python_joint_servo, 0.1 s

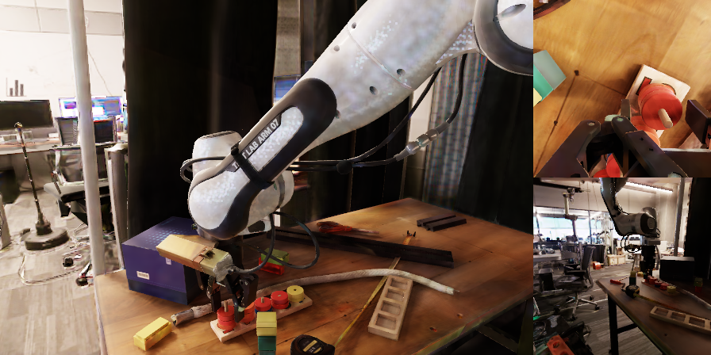R joints 20 24 -8 -111 3 135 89, 608 138 44, 0 0 -100, 98 20 0, 51. Camera 121 479 461, 71 -66 -25, -69 -73 -3
arm.servo_j([0.353, 0.415, -0.136, -1.937, 0.048, 2.356, 1.551])
arm.gripper.move(0.051)

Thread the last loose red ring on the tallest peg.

arm.servo_j([0.352, 0.404, -0.136, -1.944, 0.050, 2.350, 1.548])
arm.gripper.move(0.050)
